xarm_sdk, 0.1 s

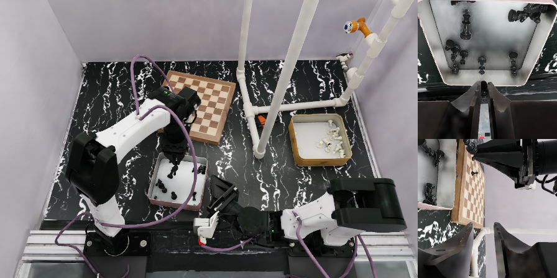R 144 18 153, 66 74 -13, 21 -1 98, 24. L 230 129 130, 1 -1 -100, -12 -99 1, 7. Camera -188 22 969, 51 1 -86, 1 -100 -1
right.set_servo_cartesian([144.3, 17.7, 152.7, 97.6, -9.5, 137.3])
right.set_gripper_position(226)
left.set_servo_cartesian([229.5, 129.5, 130.1, 179.6, -0.7, -7.2])
left.set_gripper_position(69)

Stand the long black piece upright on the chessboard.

right.set_servo_cartesian([137.4, 51.0, 143.3, 99.9, 0.9, 149.1])
right.set_gripper_position(220)
left.set_gripper_position(0)
